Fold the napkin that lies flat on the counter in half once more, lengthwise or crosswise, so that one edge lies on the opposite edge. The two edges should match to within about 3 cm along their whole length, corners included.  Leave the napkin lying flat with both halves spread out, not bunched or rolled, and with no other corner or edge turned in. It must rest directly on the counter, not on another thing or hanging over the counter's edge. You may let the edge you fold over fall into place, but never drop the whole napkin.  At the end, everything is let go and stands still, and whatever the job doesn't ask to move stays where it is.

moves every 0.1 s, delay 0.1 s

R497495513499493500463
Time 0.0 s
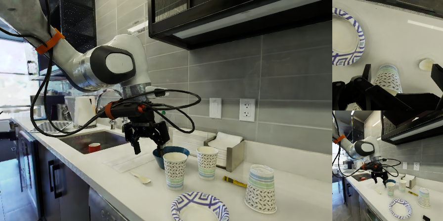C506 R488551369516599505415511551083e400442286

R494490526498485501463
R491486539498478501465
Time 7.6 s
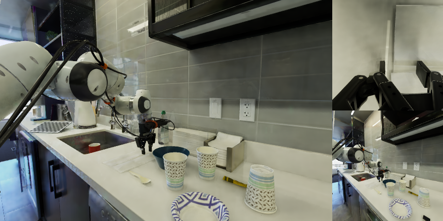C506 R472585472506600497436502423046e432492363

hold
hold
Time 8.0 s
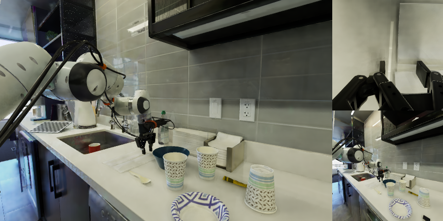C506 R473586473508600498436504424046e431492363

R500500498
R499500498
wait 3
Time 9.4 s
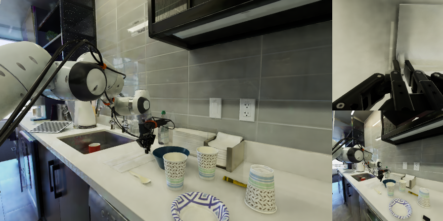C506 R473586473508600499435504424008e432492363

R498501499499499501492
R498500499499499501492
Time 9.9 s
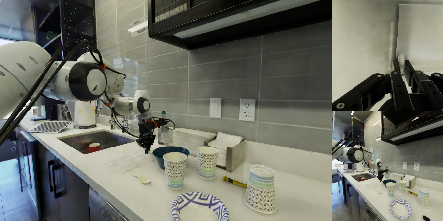C506 R473586473508600498435504424008e432492363

hold
R495479503503500498492
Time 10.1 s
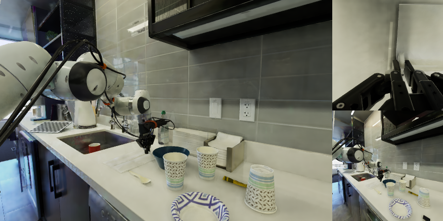C506 R473586473508600498436503423008e432492363

R491458507506500495492
R487438503510500491492
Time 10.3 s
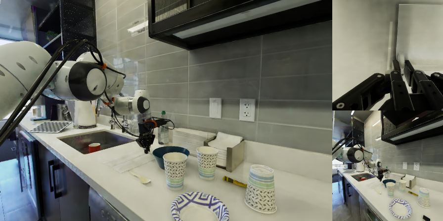C506 R472584473508600498436504423008e431491363

R483427497514501488492
R477427483516502485492
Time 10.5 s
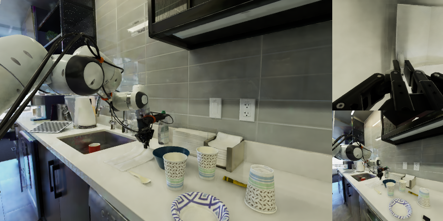C506 R471575475511599503437509423008e430485360

R473433468517502484492
R470450456516503485492
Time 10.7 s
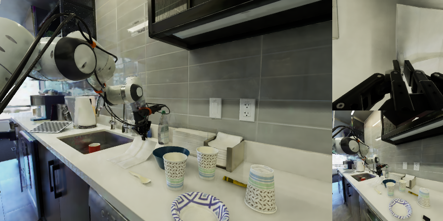C506 R468564476517598511439520423008e426475355

R470464449515503487492
R471475447514503489492
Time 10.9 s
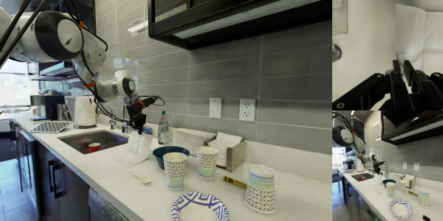C506 R463556473525595518441530425008e422465347

R471487447515503489492
R470495449515502490492
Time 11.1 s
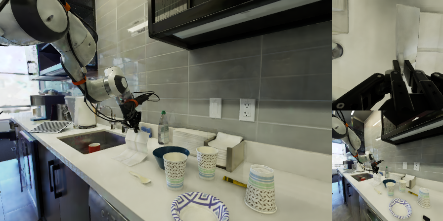C506 R459552466530592524443537427008e418458340

R471500454514502492492
R472507458515502493492
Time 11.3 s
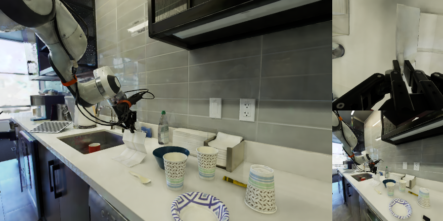C506 R455552460536589529445545429008e415453333

R474511463515502493492
R477514469515501494492
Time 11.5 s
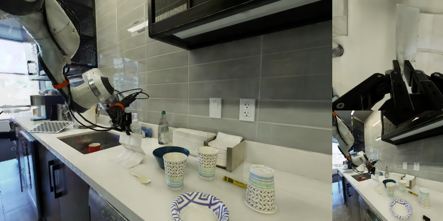C506 R452553455541585533448552432008e413450328

R478515474515501495492
R481513480515501495492
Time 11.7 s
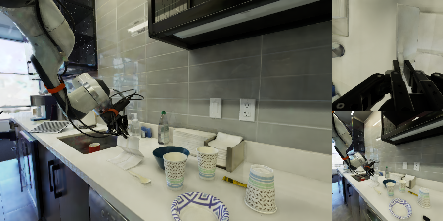C506 R449556450546580538451559435008e412449325

R484512484516501495492
R485512488516500495492
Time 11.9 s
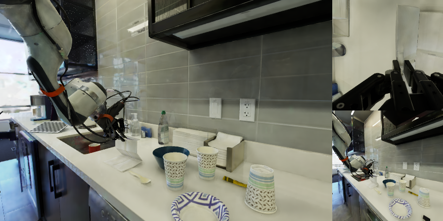C506 R447559447550575543454565439008e411448324

R486512489516500495492
R487514489517500493492
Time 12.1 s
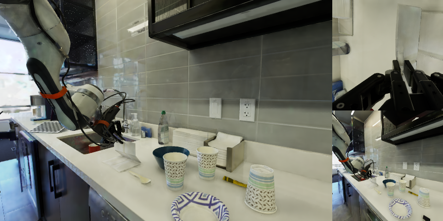C506 R445561445553570549458571444008e410448323

R489515489517501491492
R486521486519502489492
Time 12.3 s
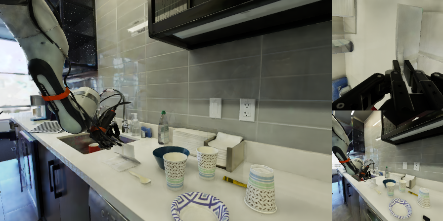C506 R444563444556563554462577449008e409448324

R481527483521502488492
R482523488516501492492
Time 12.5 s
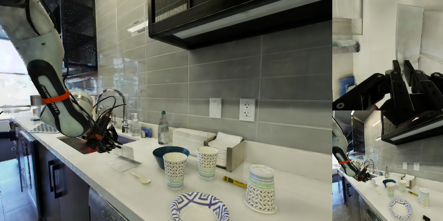C506 R443566441560554559468584456008e408448324

R479520485512500496492
R482514485508500498492
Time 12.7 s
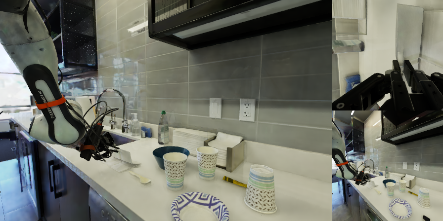C506 R440569439563546563473589463008e406449326

R485510485506500499492
R486510485505500500492
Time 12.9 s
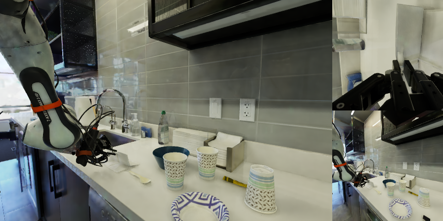C506 R438571437564543564475590465008e405449327

R487510487504500501492
R489510489503500502492
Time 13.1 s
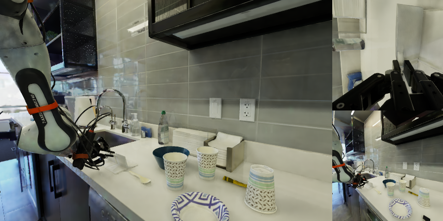C506 R436572434564541564475591466008e404449327

R490509491
R491509491
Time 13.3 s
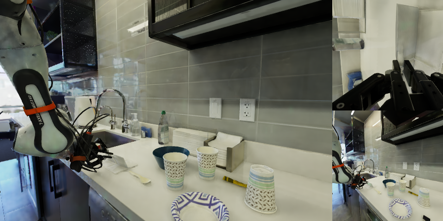C506 R435573433564541565476591467008e404449327

R492509491
R492510491
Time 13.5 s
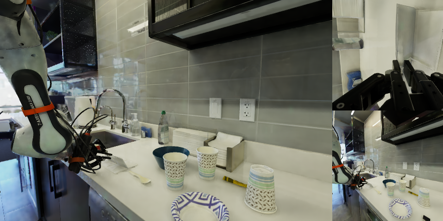C506 R434574432564541565475591467008e403449327

R492510491
R493508493
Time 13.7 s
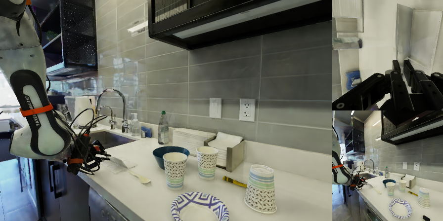C506 R433575431564541565475591467008e403449327

R494506495
R496505497
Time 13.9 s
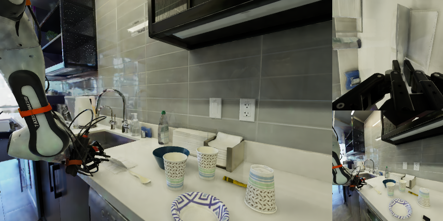C506 R432575430564541565475591467008e403449327

R497504498
R497504498
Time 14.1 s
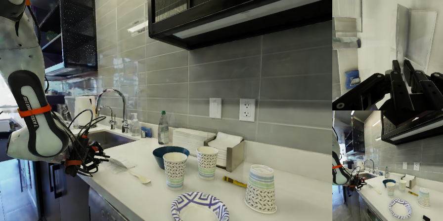C506 R432576430564541565476591467008e403449327

R497504498
R498504499
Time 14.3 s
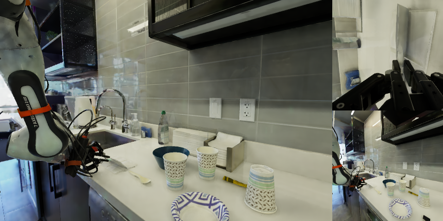C506 R432576430564541565475591468008e403449327

R499503499
R500502500
